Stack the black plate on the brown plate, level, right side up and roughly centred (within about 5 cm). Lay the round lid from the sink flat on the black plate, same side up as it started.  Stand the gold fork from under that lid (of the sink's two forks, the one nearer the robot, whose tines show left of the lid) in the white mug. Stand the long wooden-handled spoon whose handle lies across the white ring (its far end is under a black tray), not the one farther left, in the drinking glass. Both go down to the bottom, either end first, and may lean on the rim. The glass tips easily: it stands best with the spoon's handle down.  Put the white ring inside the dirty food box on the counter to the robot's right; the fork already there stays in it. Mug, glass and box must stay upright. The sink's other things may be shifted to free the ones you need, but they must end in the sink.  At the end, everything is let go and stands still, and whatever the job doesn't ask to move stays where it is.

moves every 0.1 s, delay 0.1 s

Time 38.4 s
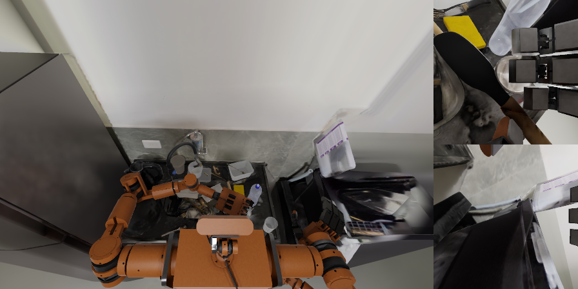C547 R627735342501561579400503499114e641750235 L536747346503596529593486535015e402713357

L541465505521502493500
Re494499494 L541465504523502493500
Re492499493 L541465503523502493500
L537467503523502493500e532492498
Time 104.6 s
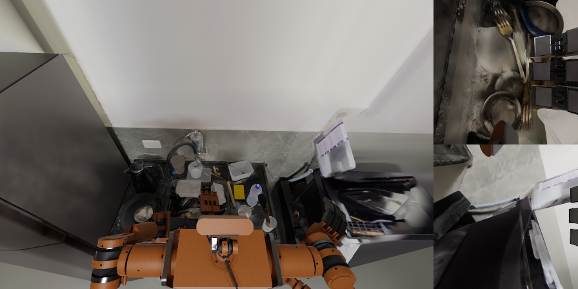C547 R628735342501561579400502499114e637747230 L497800369492593465418513556050e428756318

hold
hold
hold
L499502502502501503488
L498504503503501505488
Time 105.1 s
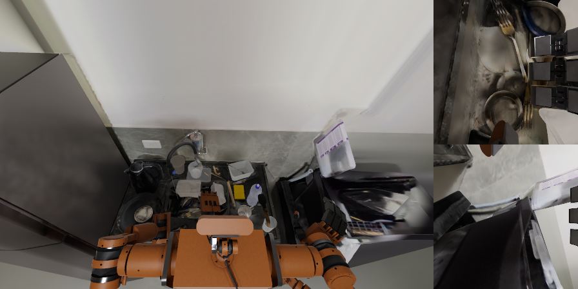C547 R628735342501561579400502499114e637747230 L497801370490594467418512556035e429756317

L496506504504501507500
L495507504505501509500
L496506503505501508500
L497505503504501506500
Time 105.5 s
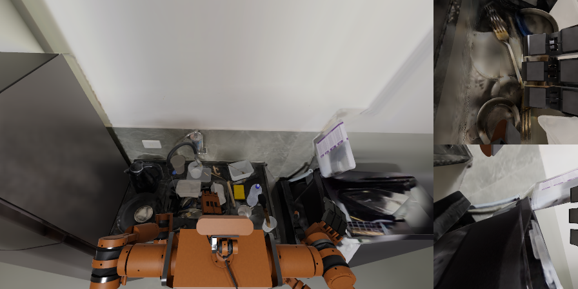C547 R628735342501561579400502499114e637747230 L495804372479594473418499557037e431756316

L498503502502501503500e501503494
Le499503495
hold
hold
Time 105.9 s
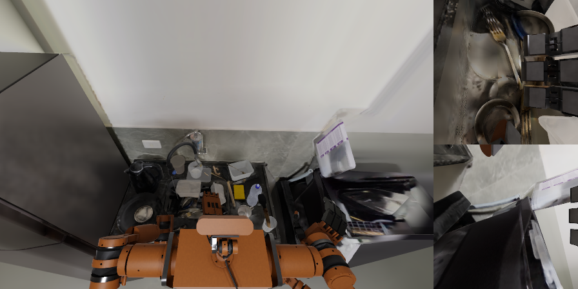C547 R628735342501561579400502499114e637747230 L495804372476594475419495559037e432756315

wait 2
L500502500
L500502500
L500502500
L500502500
L500502500e500504492
